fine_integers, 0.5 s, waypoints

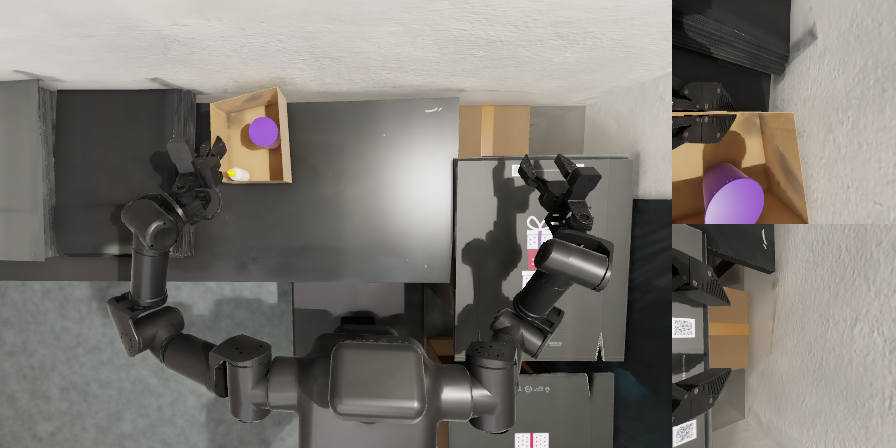R 477 -479 128, 71 0 -71, 1 -100 0, 81. L 520 401 137, 61 4 -79, 6 -100 0, 3. Camera 374 39 1149, -8 3 -100, 0 -100 -3
47669,-47926,12824,29027,88,12009,8079,51984,40077,13721,-29512,-914,-10144,314

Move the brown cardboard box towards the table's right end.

47668,-47921,12811,29027,90,12009,8000,52435,20205,13137,-29949,1110,-10283,0
